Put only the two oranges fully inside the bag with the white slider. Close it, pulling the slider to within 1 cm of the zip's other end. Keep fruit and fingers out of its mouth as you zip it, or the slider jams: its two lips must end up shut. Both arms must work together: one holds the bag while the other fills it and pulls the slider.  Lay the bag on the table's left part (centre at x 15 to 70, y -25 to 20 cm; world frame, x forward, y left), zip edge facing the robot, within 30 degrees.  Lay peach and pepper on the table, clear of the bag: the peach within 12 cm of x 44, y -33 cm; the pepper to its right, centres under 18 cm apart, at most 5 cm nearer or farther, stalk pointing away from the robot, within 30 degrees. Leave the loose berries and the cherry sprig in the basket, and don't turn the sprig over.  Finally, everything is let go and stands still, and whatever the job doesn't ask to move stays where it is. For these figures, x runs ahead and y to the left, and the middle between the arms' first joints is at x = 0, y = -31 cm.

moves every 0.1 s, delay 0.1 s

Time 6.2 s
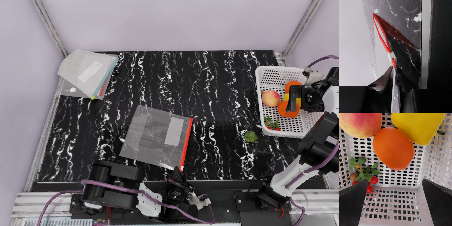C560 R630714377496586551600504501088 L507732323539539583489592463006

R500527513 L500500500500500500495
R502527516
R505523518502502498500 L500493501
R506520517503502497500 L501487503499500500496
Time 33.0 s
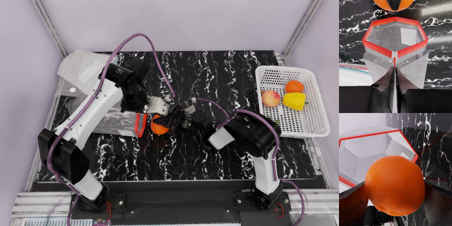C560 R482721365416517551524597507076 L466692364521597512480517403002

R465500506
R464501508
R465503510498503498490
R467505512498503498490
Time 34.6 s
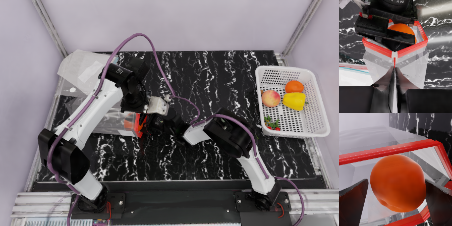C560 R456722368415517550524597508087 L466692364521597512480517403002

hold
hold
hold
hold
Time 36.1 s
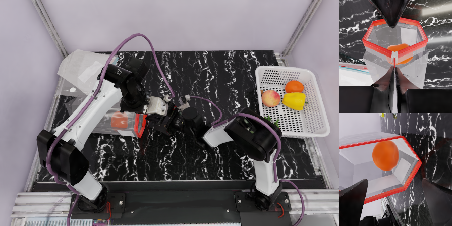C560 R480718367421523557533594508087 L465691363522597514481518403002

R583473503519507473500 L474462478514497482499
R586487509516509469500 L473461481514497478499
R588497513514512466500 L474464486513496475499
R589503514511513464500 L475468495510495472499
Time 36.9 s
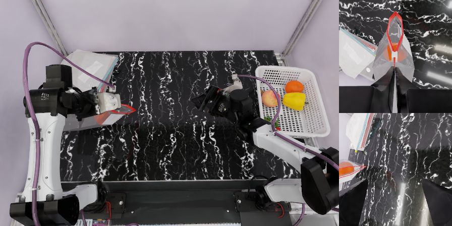C560 R530697380451531581575562522087 L439671355549575546520542411002

R586488517499510462500 L501473502508504476499
R587492515493509462500 L510479503507506483499
R588496514489508462500 L514484502505507488499
R588504514483506463500 L513489501503506491499
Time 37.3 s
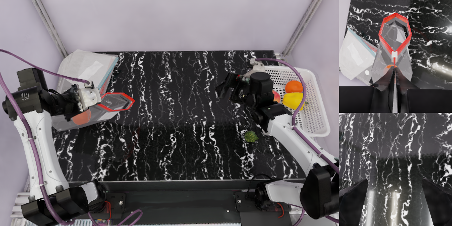C560 R556689389475541588593535511087 L435666356559562552530542415002

R587512513478505464500 L510491501503505493499
R587519511472503466500 L508492502502504494499
R587520509470501468500 L507492503502503495499
R586522508467497471500 L506493503502503496499
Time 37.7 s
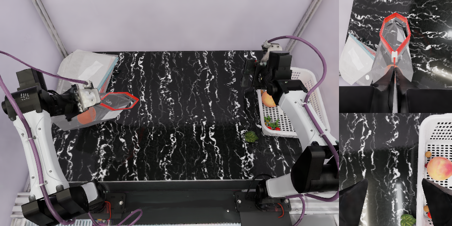C560 R584688398498559581600504499087 L436665356563559551529543414002

R585525506465495473500 L504495502501502497499
R583526505465493476500 L503497500
R580527503465491479500
R576526501467489482500
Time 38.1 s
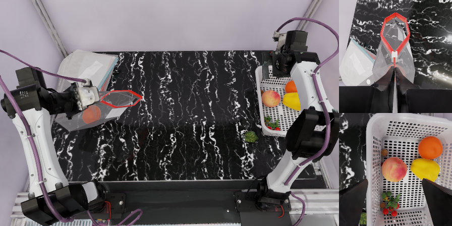C560 R611692407515577562598480501087 L438664356566556550529543414002

R573523500470489484500
R559527496475489488500
R546532494479490491500
R527539491484492495500
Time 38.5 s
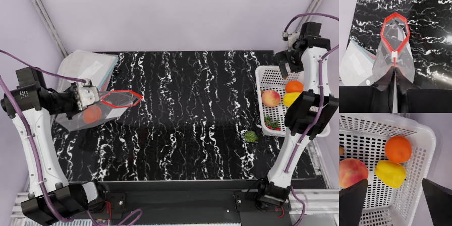C560 R634699413524586545593467513087 L438664356566556550529543414002

R515542495489494497500
R508536497494496498500
R506531500497497498500
R506520501
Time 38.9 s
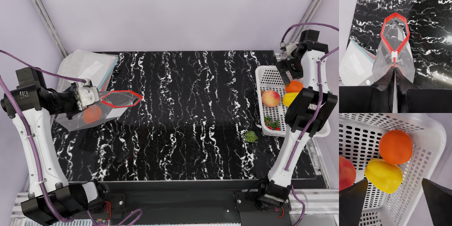C560 R639710411524590537592466522087 L438664356566556550529543414002

R505511501
R505506499
R504506497
R503507495
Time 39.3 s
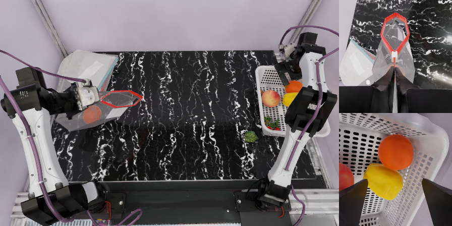C560 R639712413525589539591465522087 L438664356566556550529543414002

R502507494
R502506494
R502503496
R502499498
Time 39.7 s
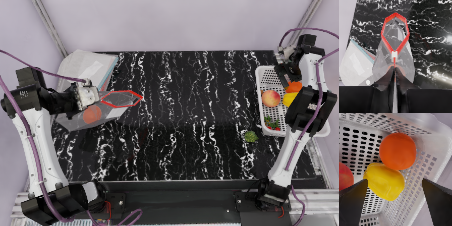C560 R640714412525590537591465524087 L438664356566556550529543414002

R501497500
R500498500
R499498500
R499498500
R499498500
R499497500
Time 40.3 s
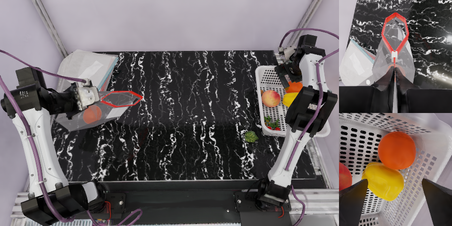C560 R640714412525590537591465524088 L438664356566556550529543414002

R499497500
R499497500
R499498500
R499498500
R499498500
R499498500
R499498500
R500498500
R500497500
R500497500
R502501502 L506503500499501504499
R504504504 L512505499498503509499
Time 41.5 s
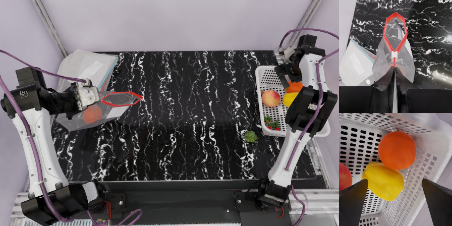C560 R640714411525590537591465524088 L438664356566557550529543414002

R508514508 L527511497496506519499
R512522512 L538516496494508527499
R515531515 L543520496493508534499
R516541516 L540523499493505538499
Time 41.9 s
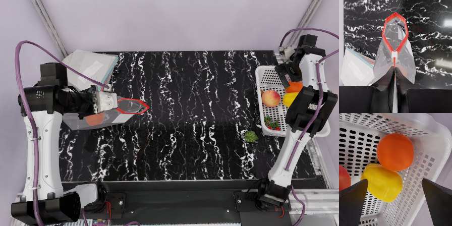C560 R641715413526589538590464523088 L450667353561570537507542410002

R515543516 L531523506494501538499
R513538515 L525525511494499537499
R510527515 L512528516494495529499
R509519514 L503528518494494522499
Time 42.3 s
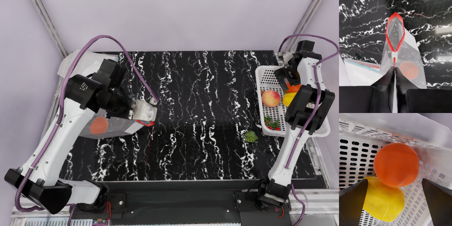C560 R644725415526590536591465523088 L466674353538590523480533408002

R507514511 L496529520494493514499
R505513509 L496528521494495509499
R504513506 L498529521494496505499
R504514506 L499531523494497503499
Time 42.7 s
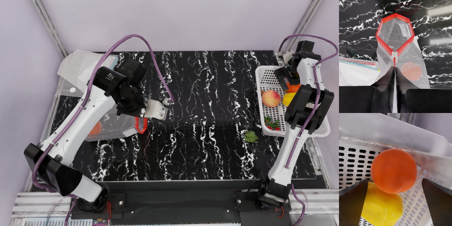C560 R645725417526589537590464523088 L466683357523596517478522405002

R504514505 L501527519496498502499
R504514505 L502524515496499502499
R503513504 L503517508
R501509502 L502513504
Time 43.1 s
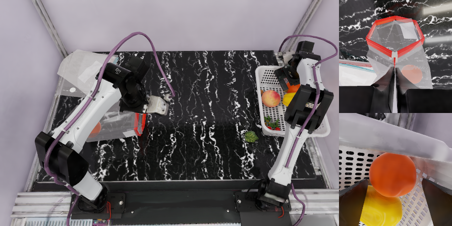C560 R646727417526589537590464523088 L466689363521597514481518403002

R500503502 L501510502
L500508502
R500498501 L500508502
L500508502
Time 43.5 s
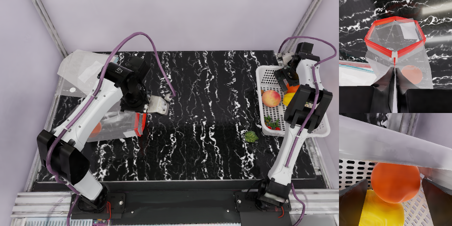C560 R646729418526589537591465523088 L466690363520597513481517403002

L500508501
L500507500
L500505500
L500502499
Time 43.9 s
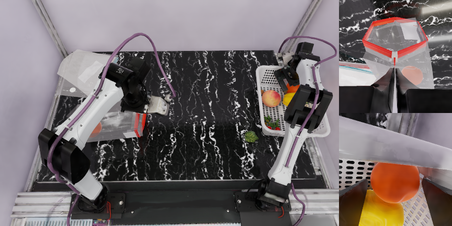C560 R646729418526589537591464523088 L466692364520597513480517403002

hold
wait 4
R500502500
R501504501
R501504501500500501460
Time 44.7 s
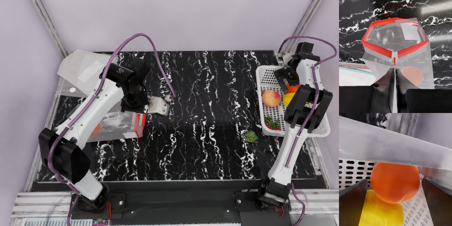C560 R646729418526589537591464523088 L466692364520597512480516403002

R501504501500500500460
R501503501500501500471
R501503501500500500477
R500498500500500500477
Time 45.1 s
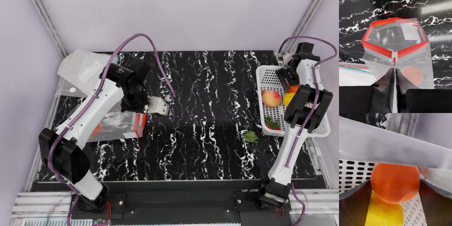C560 R647729418525589537591465523072 L466692364520597512480516403002

R499493500500500500477
R496477497
R493462494
R488444489504503502490
R482430484508506503490
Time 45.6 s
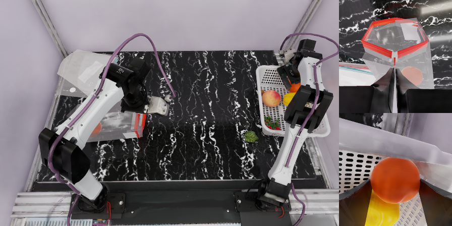C560 R647724419526589538590464523072 L466692364520597512480516403002

R471419479518510506490
R463408478528514508490
R447417477533514512490
R437429483537513515490
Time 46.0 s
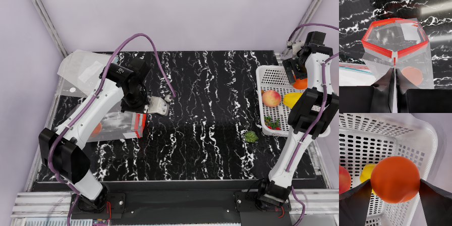C560 R641705411526585546594466510072 L466692363520597512480516403002

R424453488537509519490
R416471489535506522490
R414481490534503525490
R415482490534502526490
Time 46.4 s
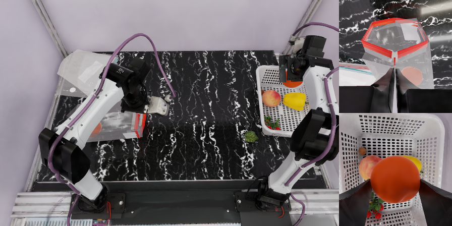C560 R620693402519572567598481493072 L466692363520597512480516403002

R415482490533500528490
R414483489532498530490
R414487488529495532490
R414492486526493534490
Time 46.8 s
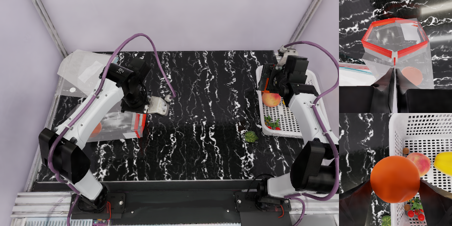C560 R595693395503555583599507492072 L466692363520597512480516403002

R414497484522491535490
R414499483519489536490
R415502481514487537490
R416504480510486537490
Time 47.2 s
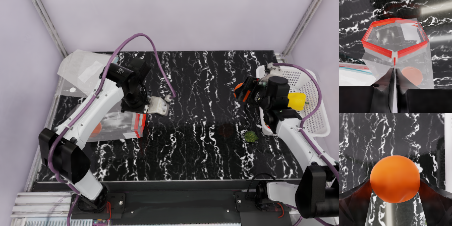C560 R569697388480540589593537504072 L466692363520597512480516403002

R418506478505485537490
R418508475502484537490
R418510474497483536490
R419514472492482535490
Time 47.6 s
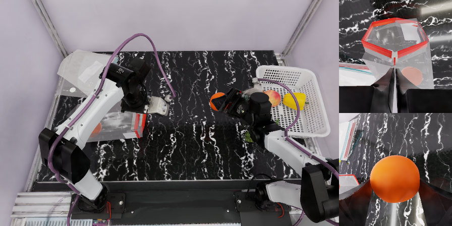C560 R544704380456530585575564516072 L466692363520597512480516403002

R419513471489481533490
R420512470487481533490
R421511469486481531490
R422510468485481530490
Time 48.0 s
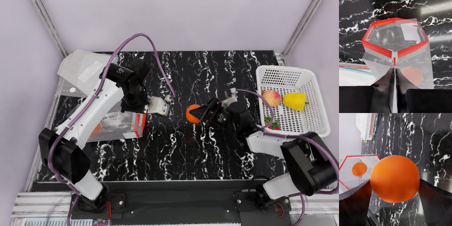C560 R520714371435528570552584515072 L466692363520597512480516403002

R426505474488485526490
R428498483492488523490
R434488497498493518490
R440486505502497514490
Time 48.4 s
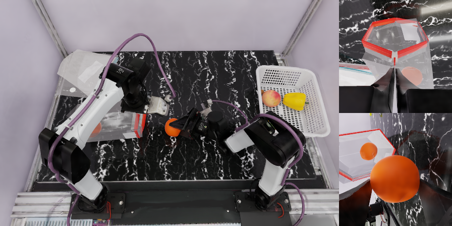C560 R498724362420528554535594504072 L466692363520597512480516403002

R456487508503500510490
R468491507503502507490
R484493505502503505490
R492492503502503504490
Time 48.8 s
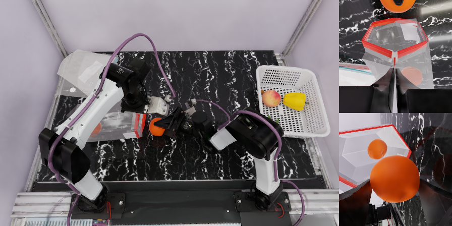C560 R483723363416521550528596505072 L466692363520597512480516403002

R496491502502502504490
R496490501503502503490
R496491500502501503490
R496491500502501503490
